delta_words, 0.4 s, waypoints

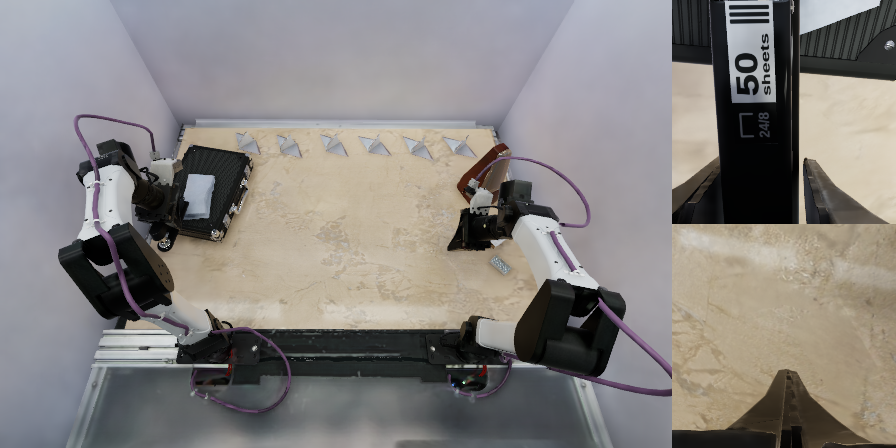R 306 763 351, -39 85 34, 92 38 10, 0. L -423 725 396, 5 97 26, 99 -3 -10, 34. Camera 856, 0 88 48, 100 0 0

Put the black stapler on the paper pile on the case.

R right 0 L right 17 up 4 away 108 tipaway 2 ccw 6 tipleft 2 close 26
